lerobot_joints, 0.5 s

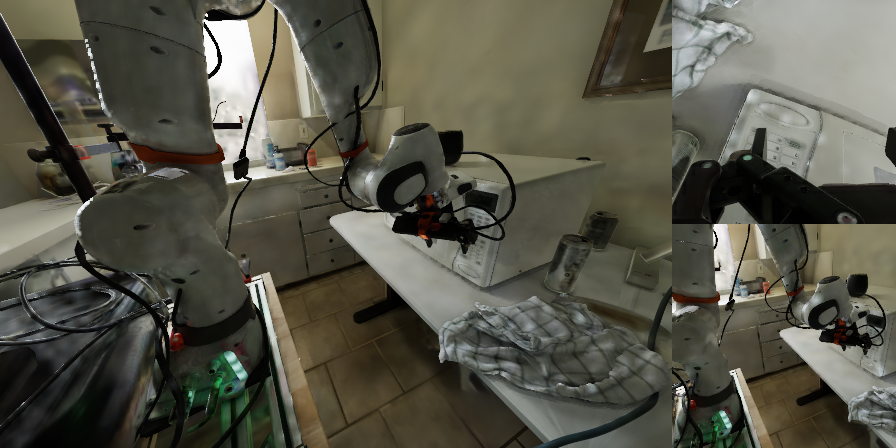R joints -13 11 8 -147 -3 183 -25, 554 -41 139, 41 -2 -91, -32 93 -16, 88. Camera 95 -383 468, 35 84 -41, 90 -42 -9
{"j1.pos": -13.1, "j2.pos": 10.6, "j3.pos": 7.7, "j4.pos": -146.6, "j5.pos": -3.0, "j6.pos": 183.4, "j7.pos": -24.6, "grip.pos": 99}

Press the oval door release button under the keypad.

{"j1.pos": -18.4, "j2.pos": 21.5, "j3.pos": 8.5, "j4.pos": -146.4, "j5.pos": -8.5, "j6.pos": 202.3, "j7.pos": -31.8, "grip.pos": 100}
